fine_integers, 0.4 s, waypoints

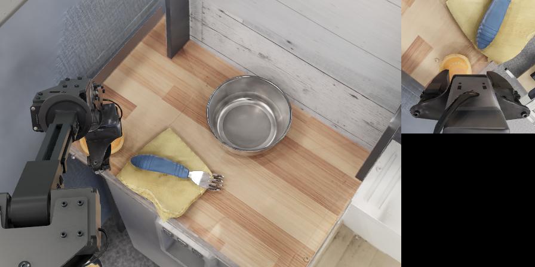R 197 163 48, 1 1 -100, -70 -71 -1, 51. Camera 6 -155 839, 33 25 -91, 60 -80 0
19700,16255,4766,-28938,11878,-7,5062

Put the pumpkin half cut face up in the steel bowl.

20225,16883,4778,-28963,11933,-58,5140
